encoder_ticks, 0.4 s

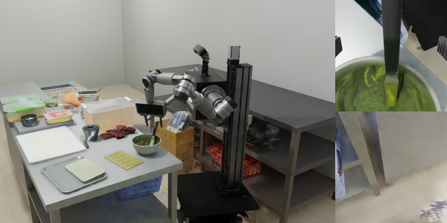R joints 66 -70 -68 -138 28 64 3, 408 -404 -56, 81 -1 -59, -3 -100 -2, 92. L joints -46 64 30 -99 -150 68 62, 421 171 127, -16 -35 -92, -91 42 0, 78. Torso joints 444. Base. Camera 646 1907 846, -16 -93 -34, -99 17 0
2796,1246,1271,477,2363,2773,2085,92,1522,2778,2385,920,342,2827,2749,78,444,0,0,2048

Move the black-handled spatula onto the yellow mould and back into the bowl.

2796,1246,1271,477,2363,2773,2085,92,1551,2777,2372,894,376,2795,2717,51,444,0,0,2048
